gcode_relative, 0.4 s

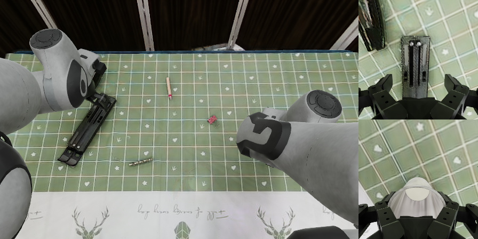R 401 -308 71, 0 0 -100, 93 -38 0, 67. L 527 269 83, -1 -1 -100, -37 -93 1, 85. Camera 163 -37 871, 38 3 -93, 5 -100 -1

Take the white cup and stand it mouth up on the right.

T1 G91 G1 X-0.2 Y0.5 Z0.8 A0.3 B0.0 C-0.2 S67.0
T2 G91 G1 X-0.5 Y0.2 Z-0.1 A0.1 B-0.1 C-0.2 S85.0
